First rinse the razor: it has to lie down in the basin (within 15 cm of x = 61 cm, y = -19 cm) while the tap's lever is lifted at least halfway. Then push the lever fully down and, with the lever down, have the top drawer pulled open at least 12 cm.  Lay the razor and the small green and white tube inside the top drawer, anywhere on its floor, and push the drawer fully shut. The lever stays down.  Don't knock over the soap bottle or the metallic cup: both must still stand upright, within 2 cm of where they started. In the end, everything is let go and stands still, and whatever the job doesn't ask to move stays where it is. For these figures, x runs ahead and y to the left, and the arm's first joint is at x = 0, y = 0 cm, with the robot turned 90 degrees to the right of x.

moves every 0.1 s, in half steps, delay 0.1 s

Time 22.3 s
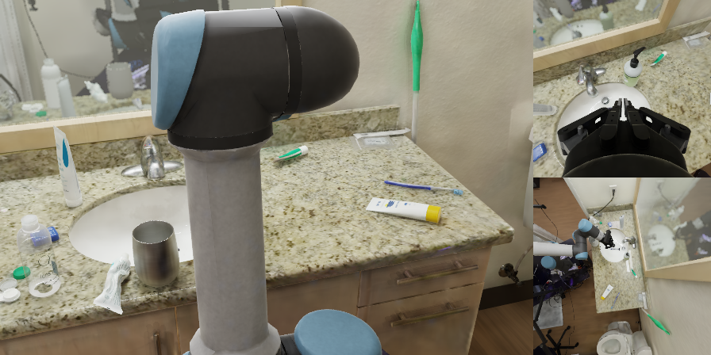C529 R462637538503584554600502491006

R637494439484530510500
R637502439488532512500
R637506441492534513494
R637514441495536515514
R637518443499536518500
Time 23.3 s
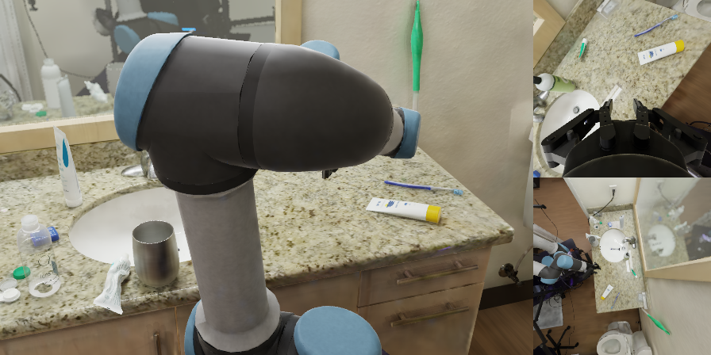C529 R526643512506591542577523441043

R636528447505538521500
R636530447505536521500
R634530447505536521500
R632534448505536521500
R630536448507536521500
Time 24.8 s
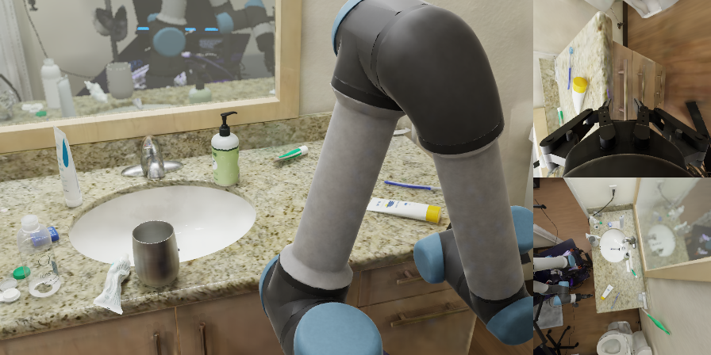C529 R593690494492573568521568430044

R500568524531498509500
R495550521527500508500
R496522514515500505500
R499510506508500503500
hold
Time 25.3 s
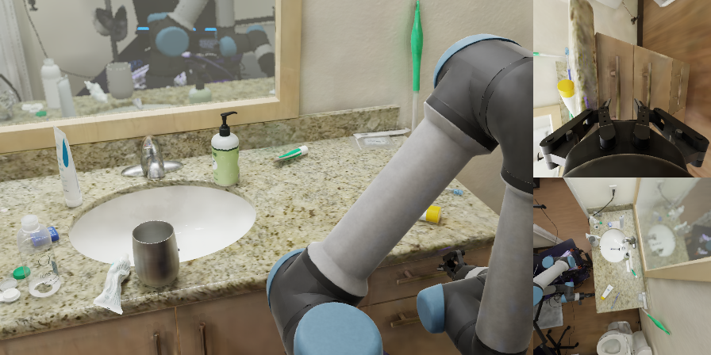C529 R593702498487557581517582445044

hold
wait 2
R500506510506496503500
R498512522513494508500
R495518532516490511500
R493518533516490513500
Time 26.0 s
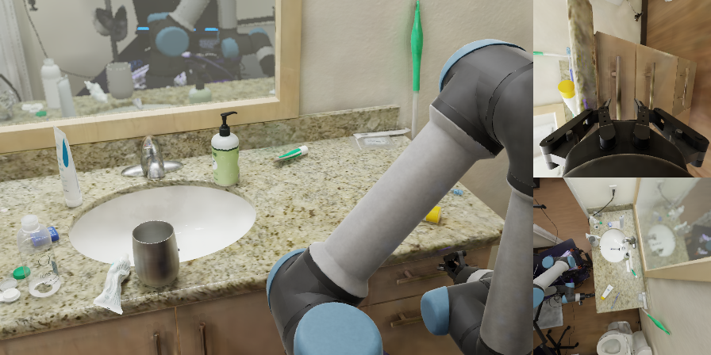C529 R593703500484554583516584448044

R491518531513490510500
R492516527511492508500
R491510517505494505500
R495504507
R496502501
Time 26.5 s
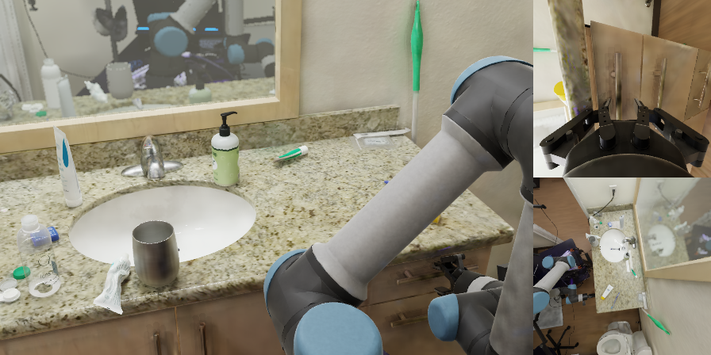C529 R592707506475544586512590458044

hold
R501502496496502497500
R501502492493502495500
R502502488489504494500
R504502486487504494500
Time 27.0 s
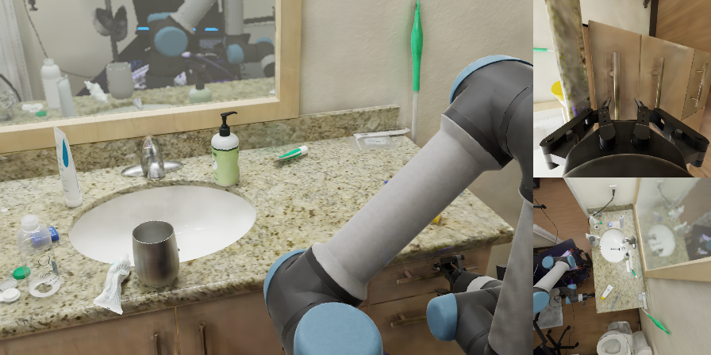C529 R592707505476547585513588455044

R505502485487506492500
R505500485485506492500
R503498482483506491500
R503500480481504491500
R506500477480504489500
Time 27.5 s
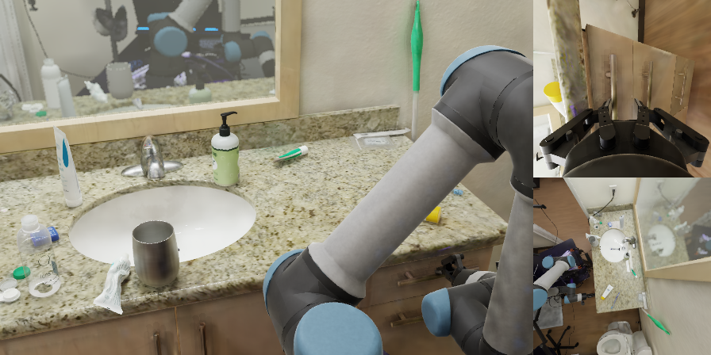C529 R593708501483557580516582445044

R506500475480506489500
R508500463476508488500
R511500455472508485500
R515500446470506485500
R516502440468508485500
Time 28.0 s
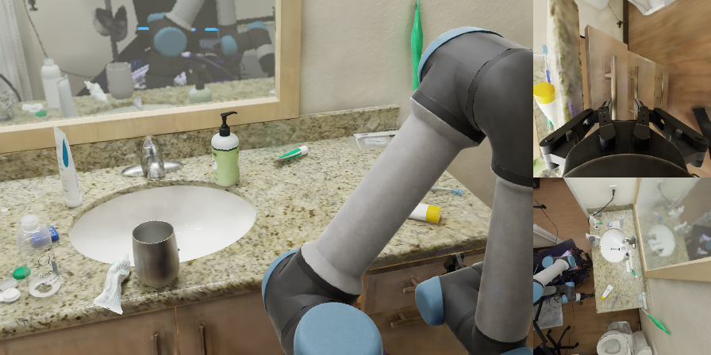C529 R596707494493572569521569430045

R517500434470506485500
R517500432472506483500
R517498432474504486500
R517500432474506486500
R519498430476504486500
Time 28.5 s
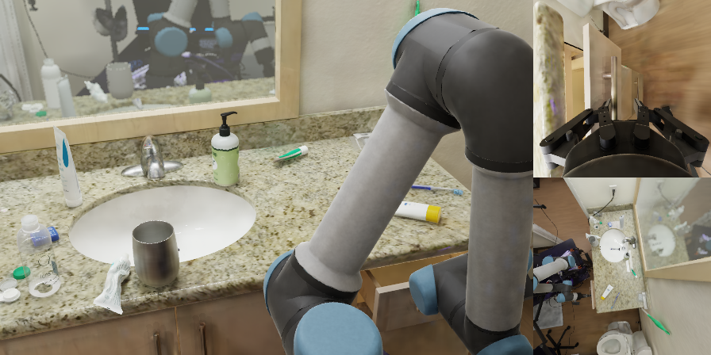C529 R599707481505584554525551418044

R519498430476504486500
R518498436477502490500
R516498442479502493500
R512498449483500495500
R511498455485500495500
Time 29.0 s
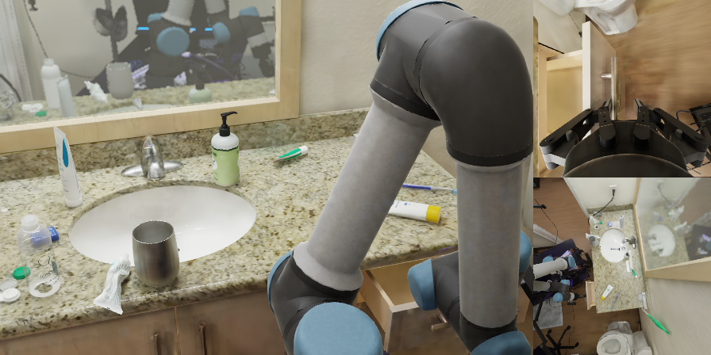C529 R604706467514592537527533409044

R506498475490500496500
R502500488
hold
hold
hold
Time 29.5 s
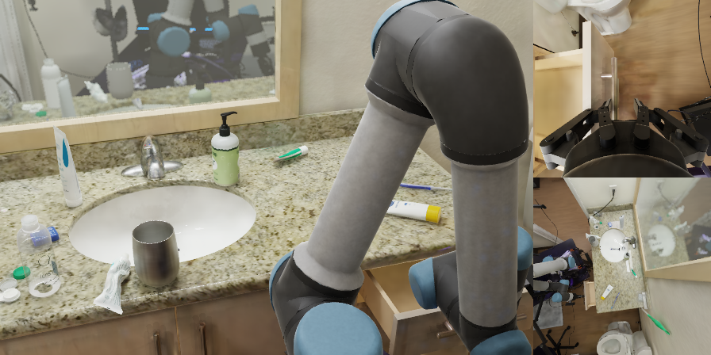C529 R605706462516594531528526408044

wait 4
R495478493
R492456487
R489416492498492500500
R488390500496484499500
R482368521494472497500
R478364537492466497500
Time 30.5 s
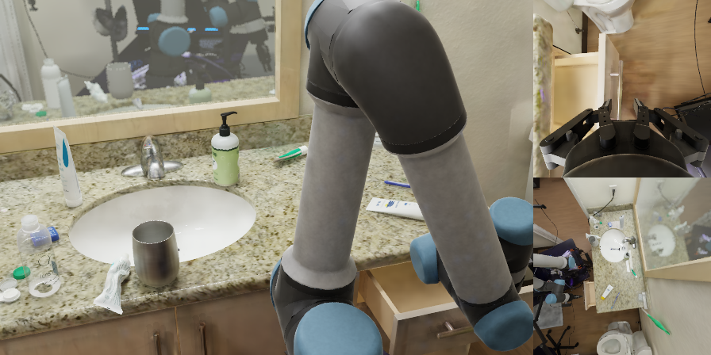C529 R603691460514594530533524409044

R448384558491460494500
R422408568489460494500
R392446578491460494500
R384466578490464496500
R376480577492464497500
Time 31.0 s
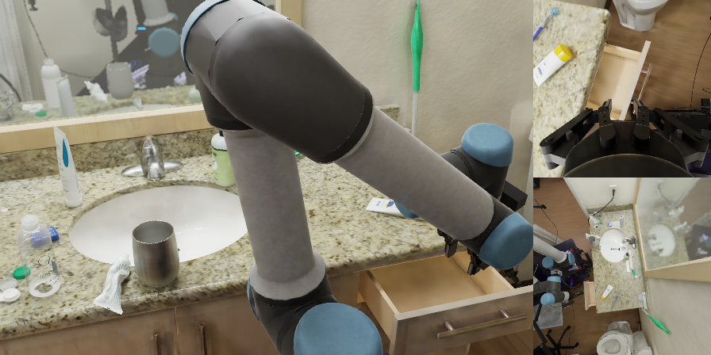C529 R586670474509596526560516421044

R376482577490466496500
R376482577492464497500
R374482579490466496500
R374482577492466499500
R374482579490466498500
